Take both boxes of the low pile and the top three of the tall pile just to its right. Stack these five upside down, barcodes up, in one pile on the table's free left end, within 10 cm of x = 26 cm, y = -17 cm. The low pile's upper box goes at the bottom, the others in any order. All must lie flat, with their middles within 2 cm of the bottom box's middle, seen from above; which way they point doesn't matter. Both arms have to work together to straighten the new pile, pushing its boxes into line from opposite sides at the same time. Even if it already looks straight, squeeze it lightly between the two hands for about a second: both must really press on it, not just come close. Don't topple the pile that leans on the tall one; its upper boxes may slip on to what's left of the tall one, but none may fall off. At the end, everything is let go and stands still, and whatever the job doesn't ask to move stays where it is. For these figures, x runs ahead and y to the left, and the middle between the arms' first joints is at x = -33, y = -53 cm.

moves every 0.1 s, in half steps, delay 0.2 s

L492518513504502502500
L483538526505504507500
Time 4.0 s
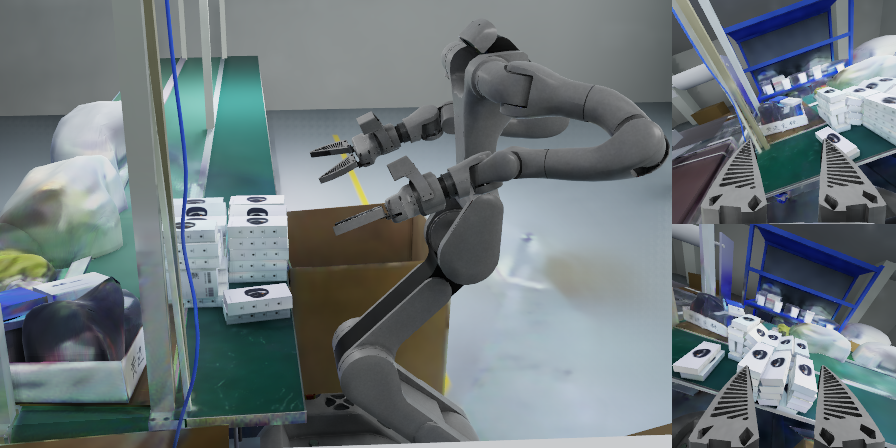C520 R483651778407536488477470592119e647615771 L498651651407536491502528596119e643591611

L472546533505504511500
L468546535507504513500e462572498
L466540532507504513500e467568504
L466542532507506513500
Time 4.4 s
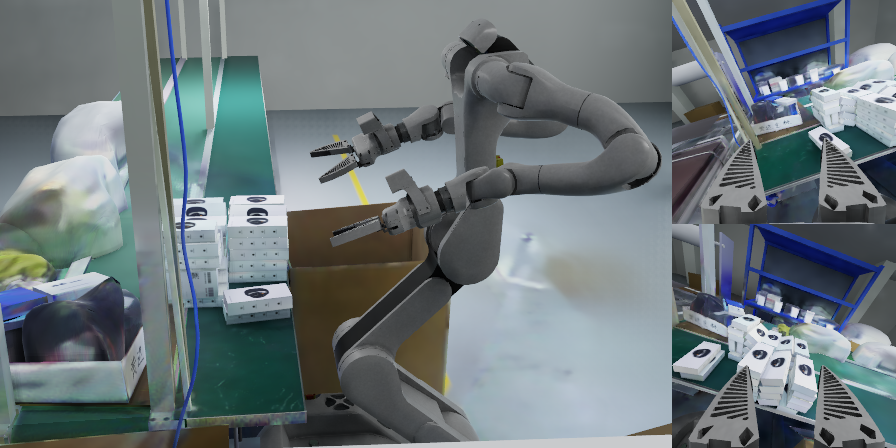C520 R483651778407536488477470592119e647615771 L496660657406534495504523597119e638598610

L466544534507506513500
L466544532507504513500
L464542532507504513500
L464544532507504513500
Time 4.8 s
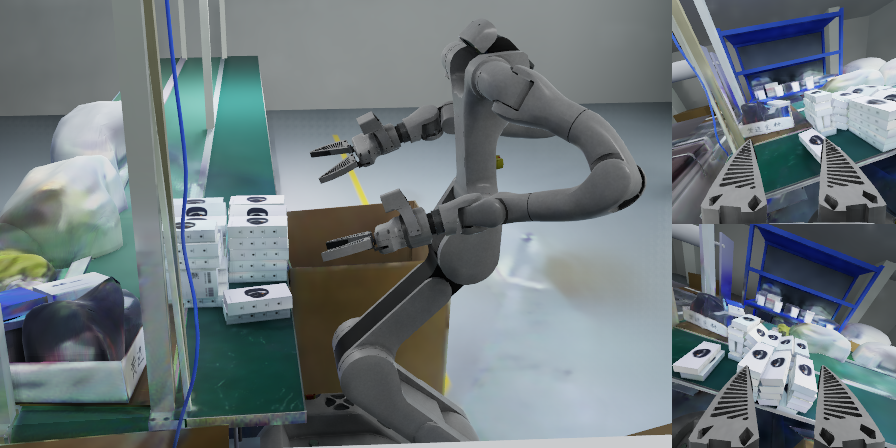C520 R483651778407536488477470592119e647615771 L491672666404527501506517598119e631613613

L466544532507504513500
L466544532509504513500
L466546534509504513500
L468544533507504511500
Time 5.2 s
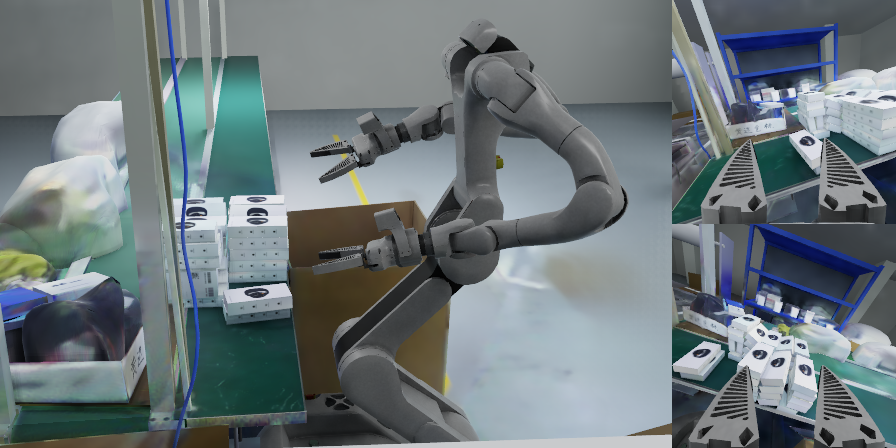C520 R483651778407536488477470592119e647615771 L486683674402520506508512599119e626626619

L468546533509504511500
L468548537509504511500
L468546537507504511500
L468544535507504511500
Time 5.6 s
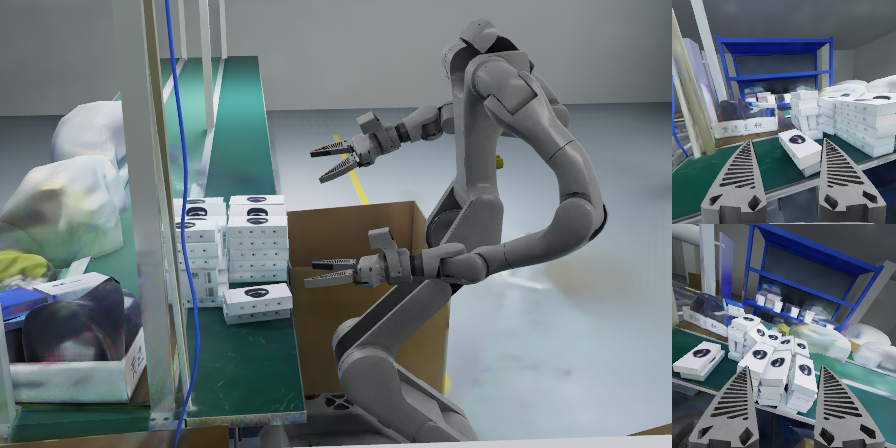C520 R483651778407536488477470592119e647615771 L481693682401513510511507599119e619637627

L472540531507504511500
L475532527507504511500
L479524524505504509500
L484516518504502504500
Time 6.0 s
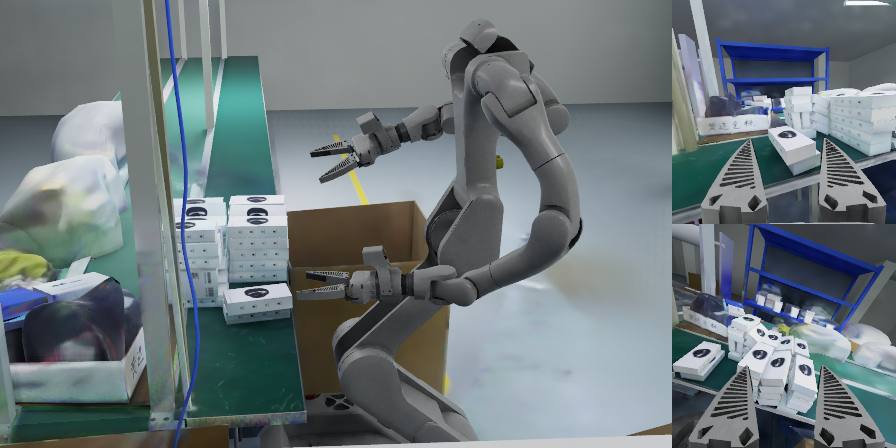C520 R483651778407536488477470592119e647615771 L477702687401507513513503599119e612644634

L488512515504502504500
L490512515
L491512513
L492508513502502502500
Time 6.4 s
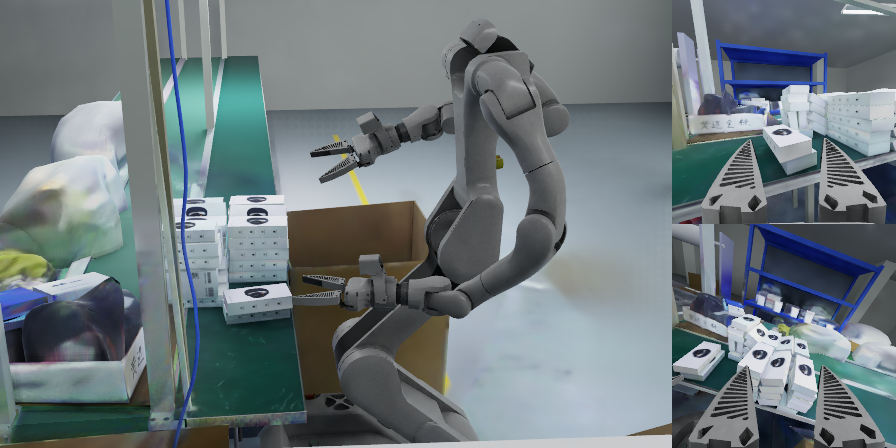C520 R483651778407536488477470592119e647615771 L474706690401503514514501599119e605649639

L495506511
L495506510502502502500
L495506510
L495506508502500502500
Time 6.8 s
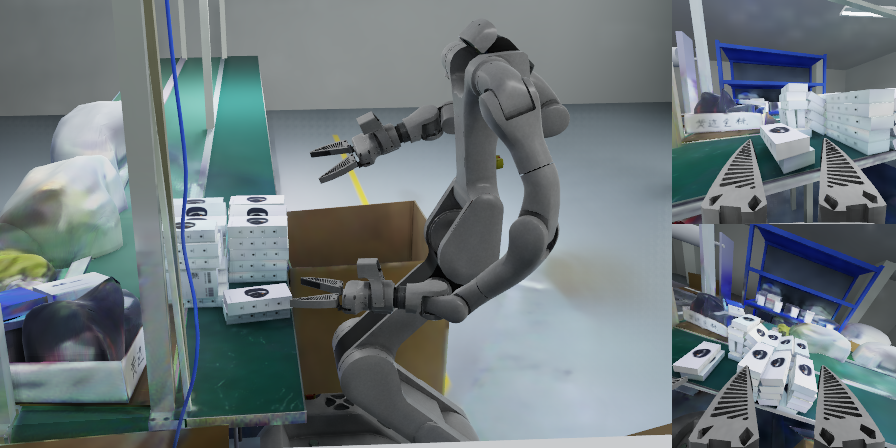C520 R483651778407536488477470592119e647615771 L473708692401502515515500599119e602650642

L495506508
L497502508
L499498506
L500498504
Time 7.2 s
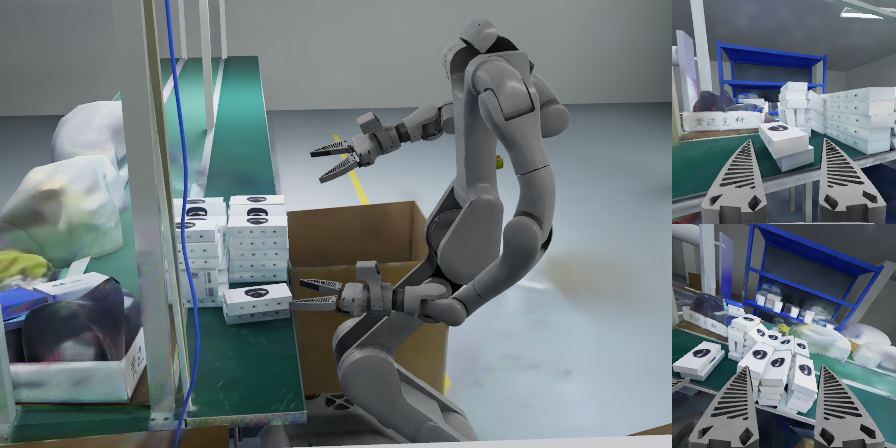C520 R483651778407536488477470592119e647615771 L473709693401501515515499599119e600651643

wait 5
L483508504502502502500
L467514506
L459514504
L474506501
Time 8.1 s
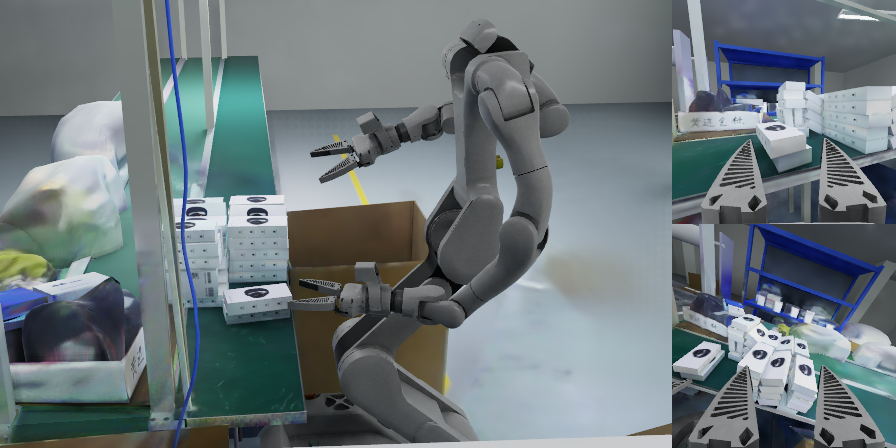C520 R483651778407536488477470592119e647615771 L471710694401500517517499599119e597652645

L478502500
L478500500
L478500500
L482502500
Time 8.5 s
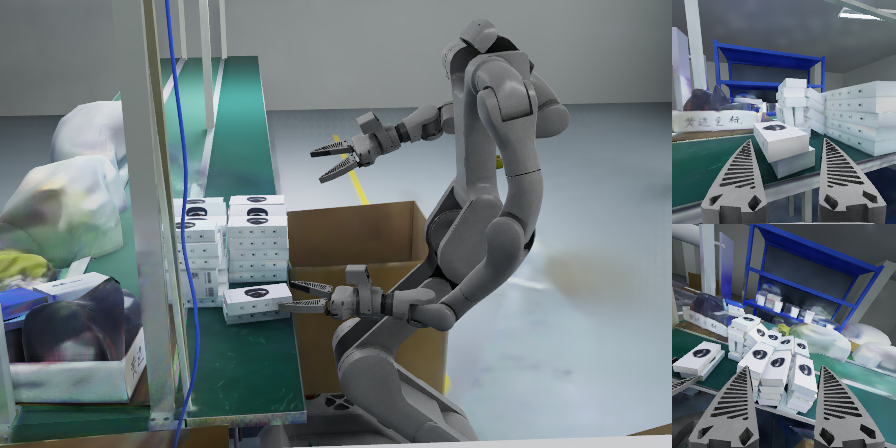C520 R483651778407536488477470592119e647615771 L466712695401500517517499599119e591653647

L486504498
L488506499
L488506499
L488506499
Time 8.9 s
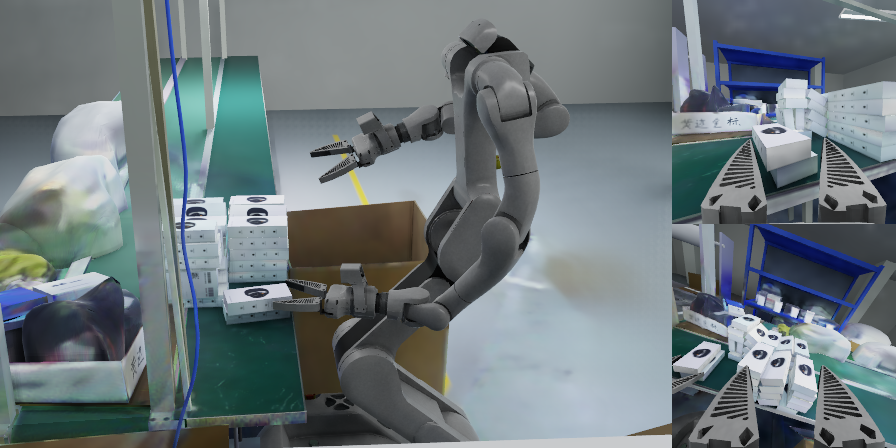C520 R483651778407536488477470592119e647615771 L463711696401499517517499599119e588653648

L488506499
L492504497
L496504498
L498504498
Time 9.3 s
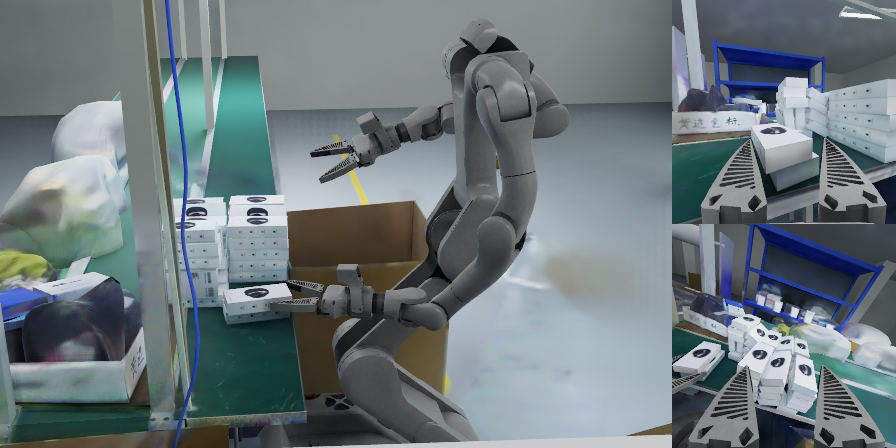C520 R483651778407536488477470592119e647615771 L461711696401499517517499599119e587653649

L498504498
L498504496
L498504496
hold
hold
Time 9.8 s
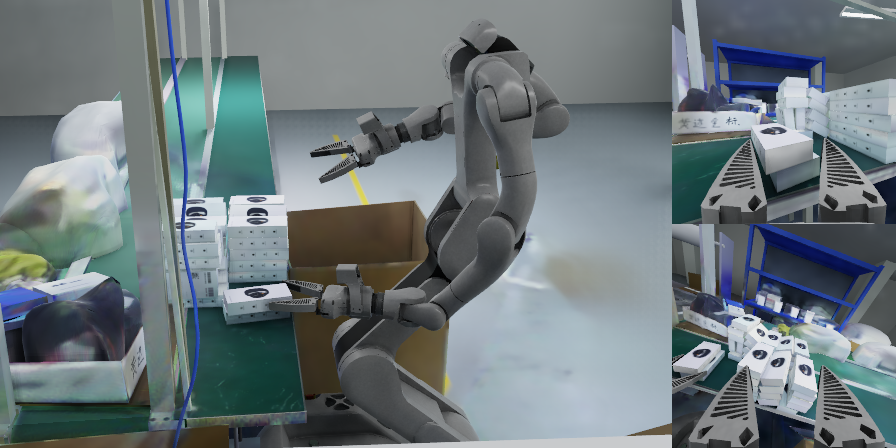C520 R483651778407536488477470592119e647615771 L461712696401499516516499599119e587653649

hold
hold
L500500500500500500460
L500500500500500502460
L500500500500500502460
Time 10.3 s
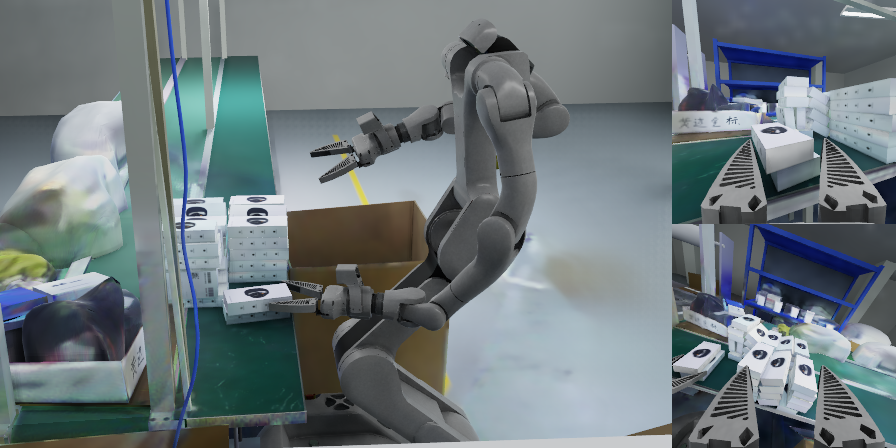C520 R483651778407536488477470592119e647615771 L460712696401500516516499599101e587653649

L500500500500500500460
L502500500500500500460
L502500500500500500460
hold
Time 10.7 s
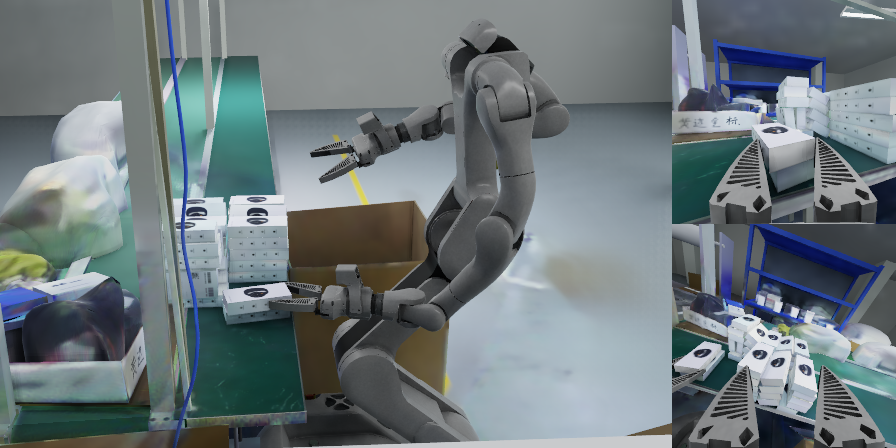C520 R483651778407536488477470592119e647615771 L460712696401499516516499599095e587653649

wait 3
L501468494498504500490
L501438488498508500490
L506444460494502499490
L511470441488496499490
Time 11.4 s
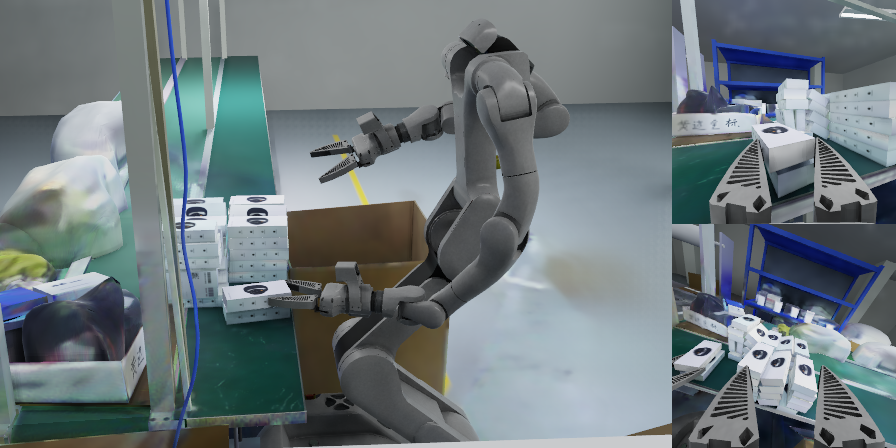C520 R483651778407536488477470592119e647615771 L460706695402499518518500598095e591652645

L509482435488494501490
L509482437488496501490
L507482432486494500490
L508484428484492500490
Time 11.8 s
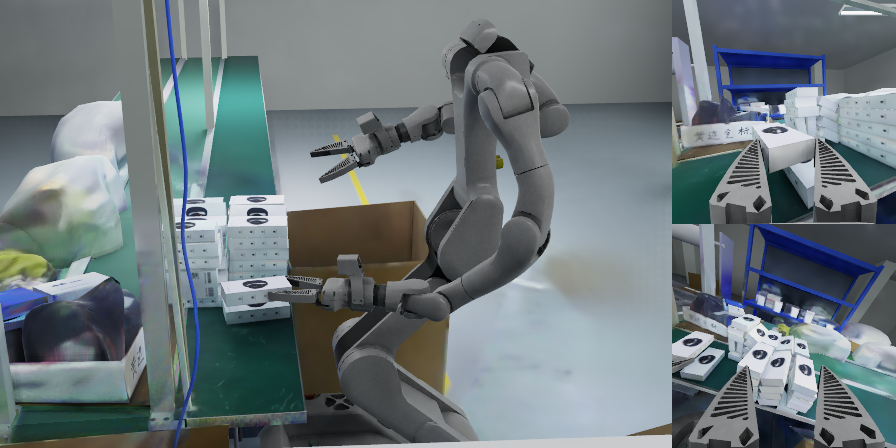C520 R483651778407536488477470592119e647615771 L461701682401501515515507599095e599648635

L506490460490496499490
L507492458488494499490
L509492441482490500490
L509492441482490500490
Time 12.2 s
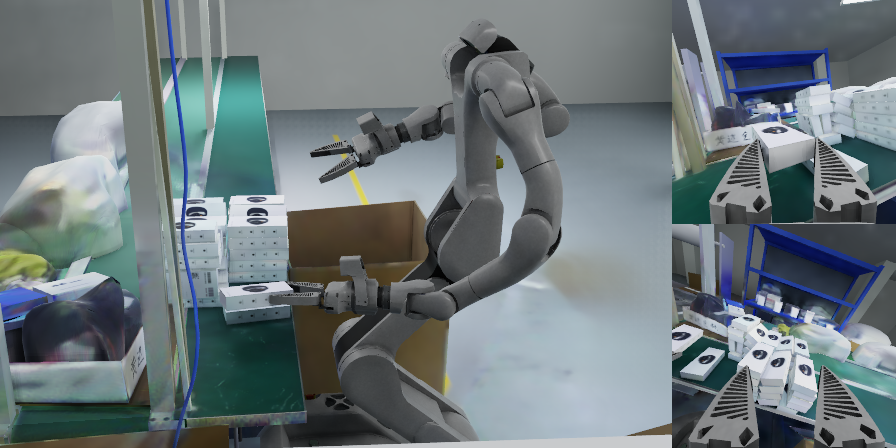C520 R483651778407536488477470592119e647615771 L462699672401502511511515598095e602645630

L510498443480488500490
L511498435474486499490
L507500451480488500490
L507500451480488500490
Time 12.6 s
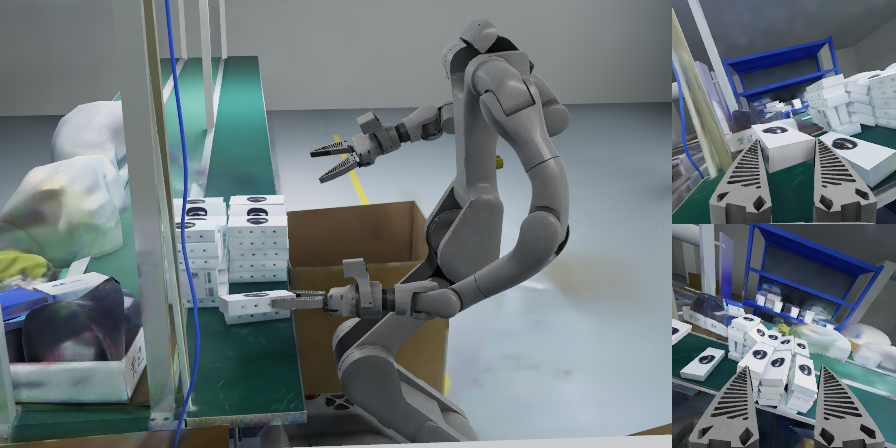C520 R483651778407536488477470592119e647615771 L464699657400503501502531595095e606642627

L509498437474486499490
L508498449480488500490
L509498457482490500490
L508498449478488500490
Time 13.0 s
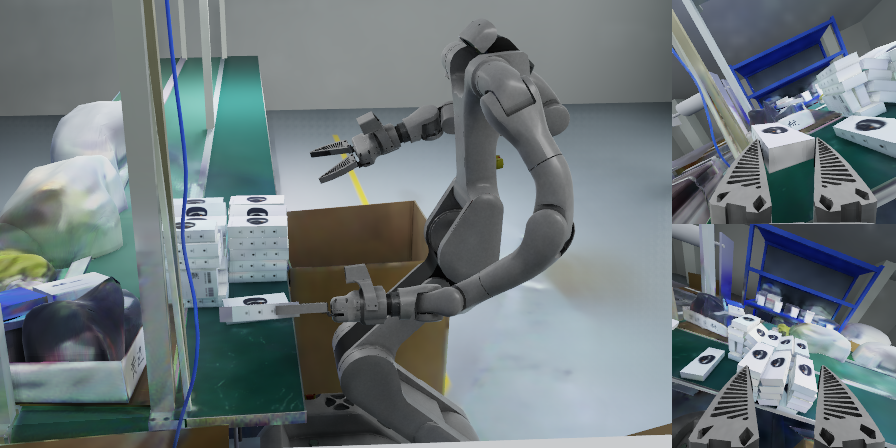C520 R483651778407536488477470592119e647615771 L466699646400503492494544589095e608640625

L504500462438492493490
L501496490403498487490
L498494496389500486490
L499492494387500485490
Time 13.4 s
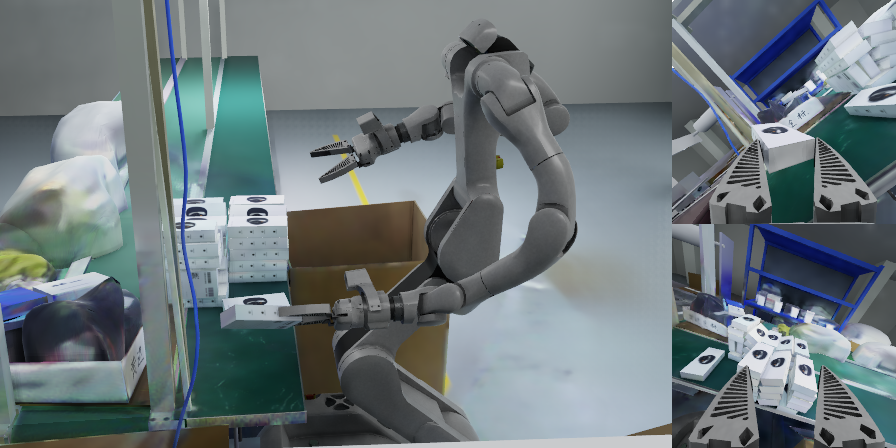C520 R483651778407536488477470592119e647615771 L467700641401503486493577564095e608639624

L495488489387500485490
L493488489387500485490
L491486487387500487490e458508499
L492484481387500487490e450508498
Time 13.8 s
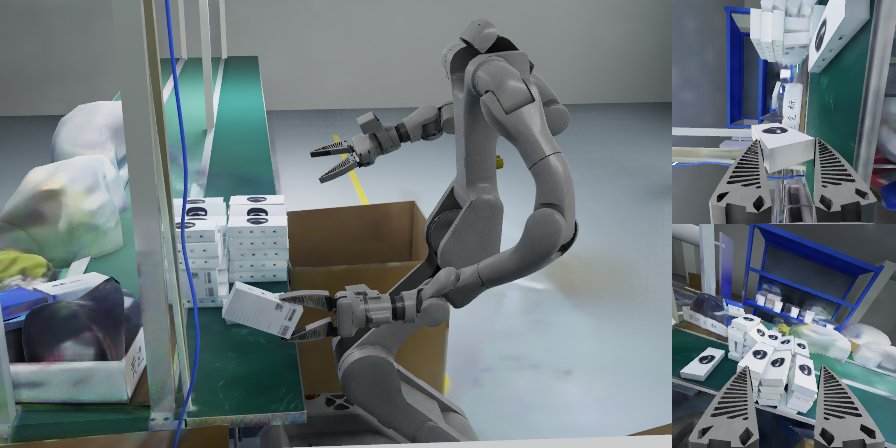C520 R483651778407536488477470592119e647615771 L468701642401504486505599488095e604640623

L492486481387500487490
L492482481384500489490
L490488477414494493490
L492498477442490494490
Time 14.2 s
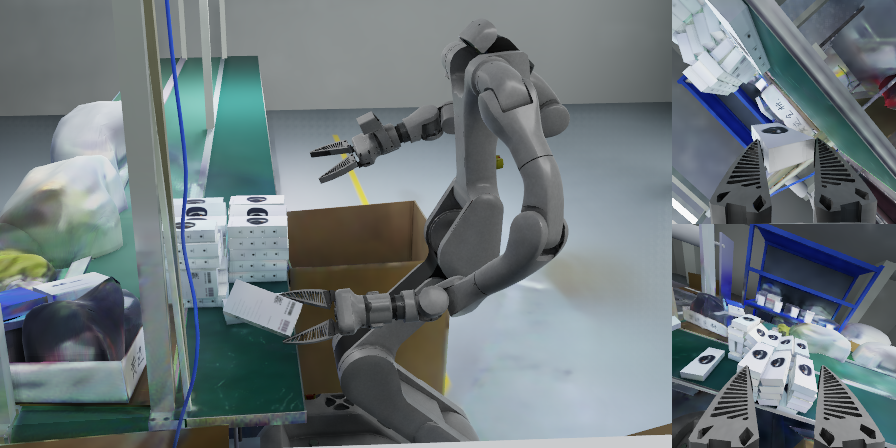C520 R483651778407536488477470592119e647615771 L468701641401504486513565425095e596641623

L496512477461486492490
L498522484469484491490e503520528
L498526486471484491490e502522534
L503536490473484489490
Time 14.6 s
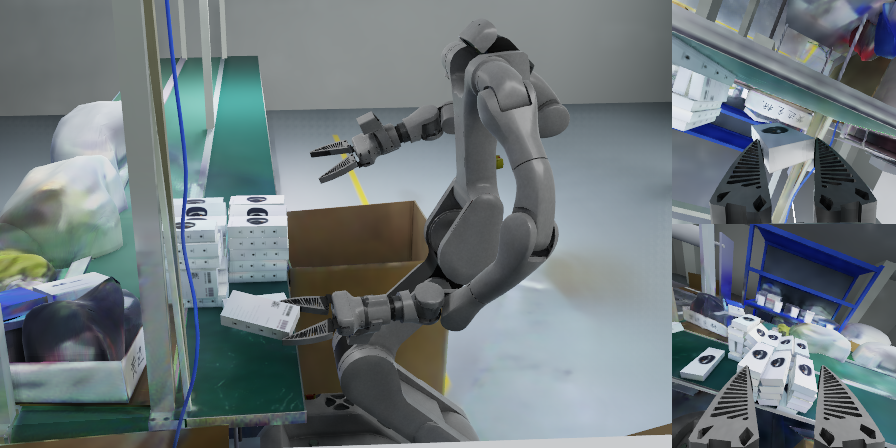C520 R483651778407536488477470592119e647615771 L468702637402504478522537410095e592642625

L501532490473484489490
L497526488471484491490
L497530490473484491490
L497534490477486491490
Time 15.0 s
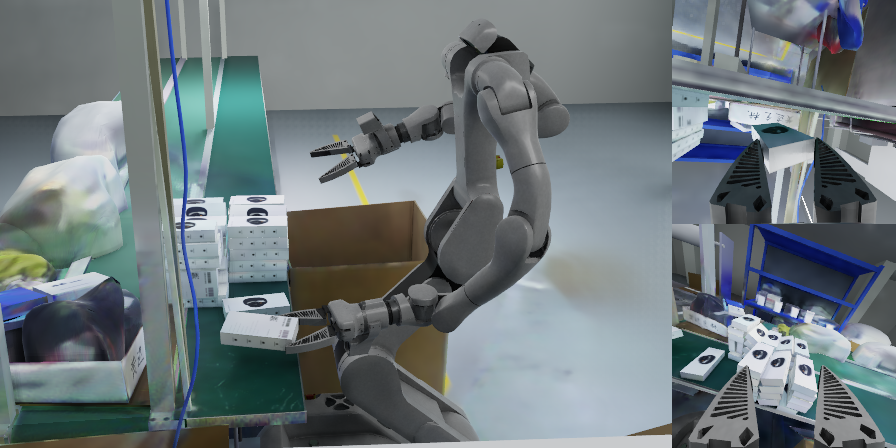C520 R483651778407536488477470592119e647615771 L468708634406505467534515407095e591646631

L494520495486492496490
L494516497494496499490
L496516502
L496514504
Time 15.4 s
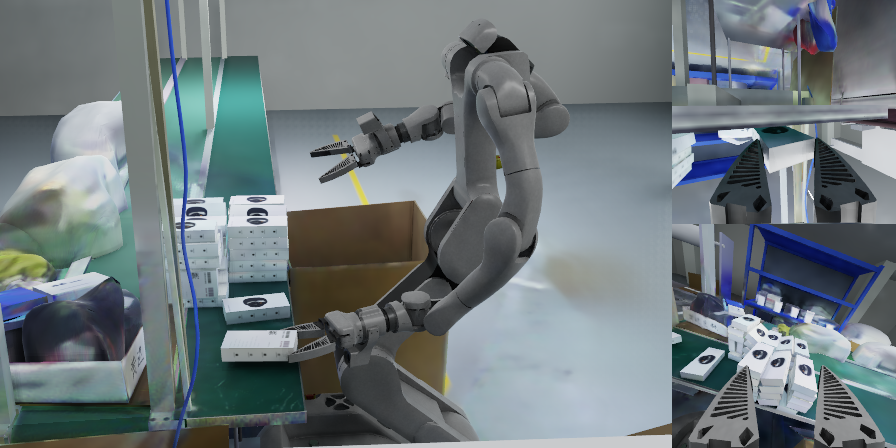C520 R483651778407536488477470592119e647615771 L469715631409505458542500409095e587650638

L493508507
L493506505e473502511
L496506504e473500509
L493500493
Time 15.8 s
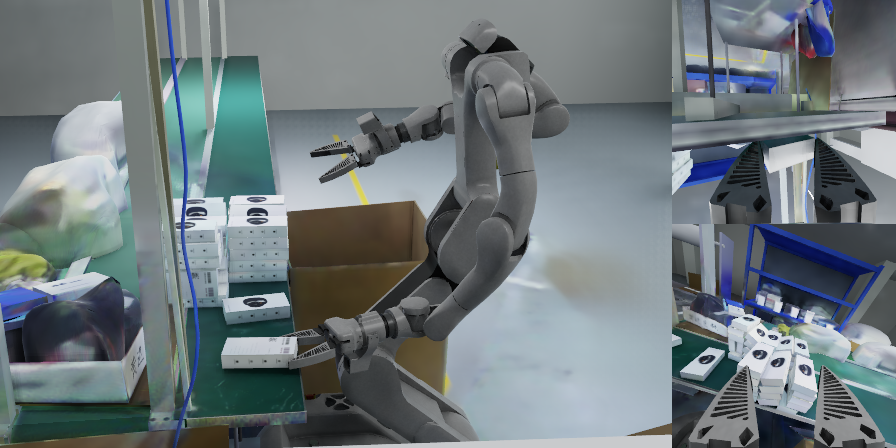C520 R483651778407536488477470592119e647615771 L469719633409505459541500409095e583651641

L495502493
L496504502
L496506502
L498504502
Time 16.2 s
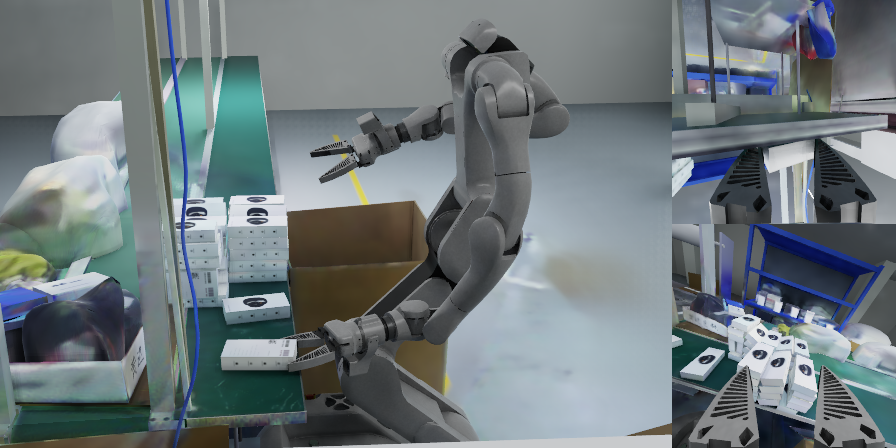C520 R483651778407536488477470592119e647615771 L468720632409504458542500409095e580651643

hold
hold
hold
R497506494498500502483 L498500502502500500526
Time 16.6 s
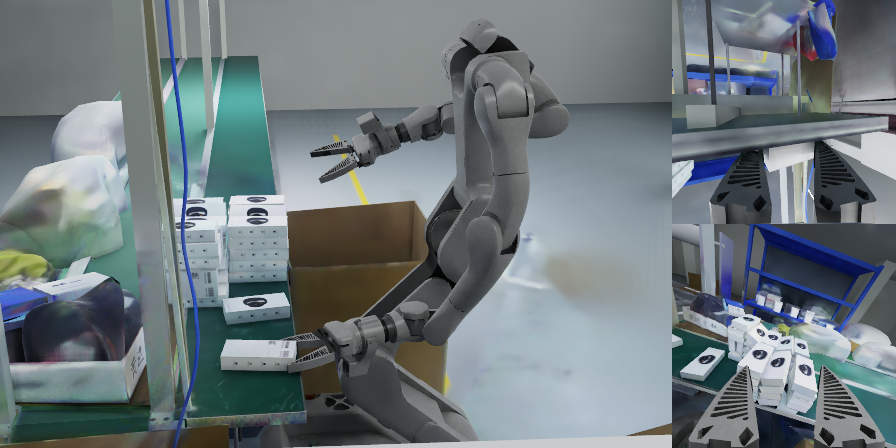C520 R483651778407536488477470592119e647615771 L468720632409504458542500409094e579651644

R495512487494500503483 L498500500502500500526
R489520473487502509492 L523488513500500500525
R484526462483504512500 L548476523500500500505
R484530462483504512500e493512507 L550476544500510500500
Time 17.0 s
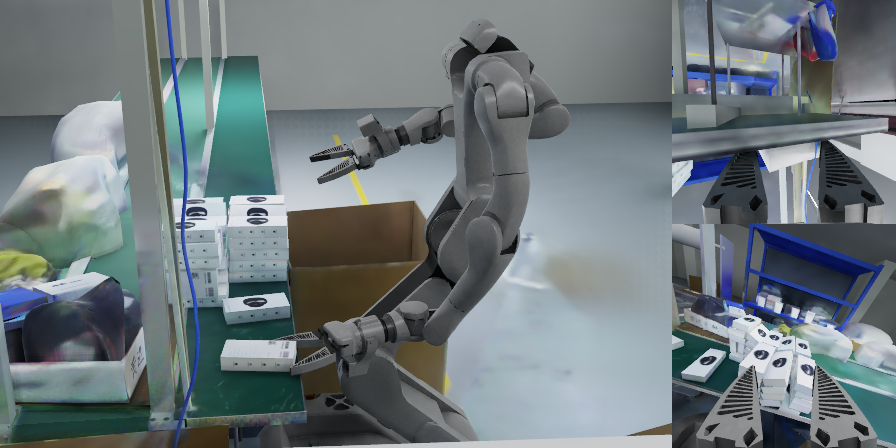C520 R482653776407534487477472593100e647616770 L469720632409504458542501409116e580651644

R485526468485502510500e492518515 L540478557500518500500
R487522470487500509500 L528478553498518500500
R487518470487502509500 L520480557498522498500e518484464
R487520470487502511500 L511480566500526498500e510482461
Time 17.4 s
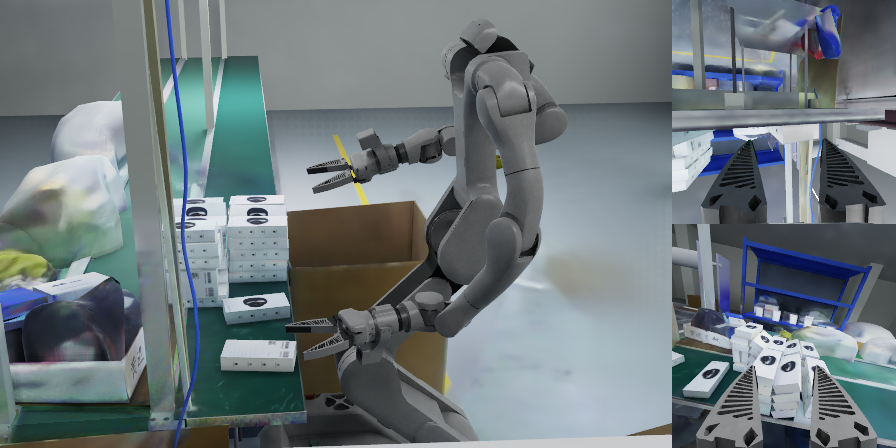C520 R479660768404525486481482596100e645618770 L477714643406504467534501406119e589649637

R487520472487502511500e485524508 L505478561500524500500
R487520472487502511500e485526510 L501486566500524500500
R487520470487500509500 L496494574498524500500
R487520470487502509500 L492494576498524502500
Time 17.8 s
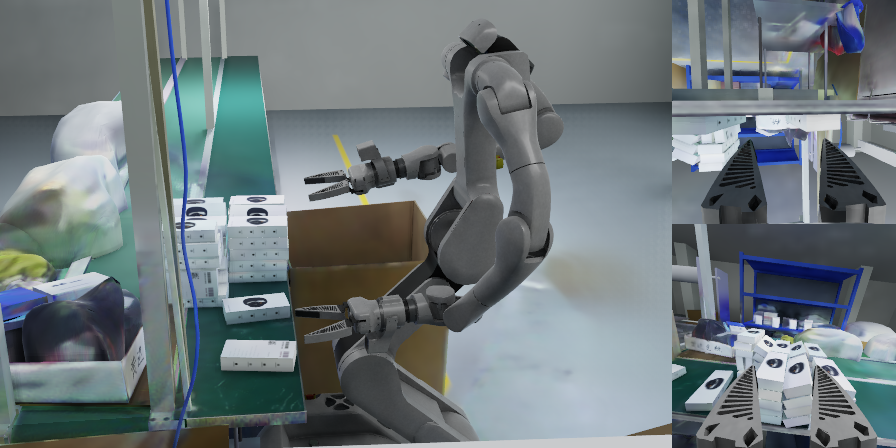C520 R478664763403519486483489598100e643621770 L478711655402505481519501402119e591647631

R490510483491502507500 L491494545500514502500
R489512487493502505500 L489498545500514502500
R488518485491502505500 L487500563500518500500
R486524480489502507500e477528506 L484500573500520500500
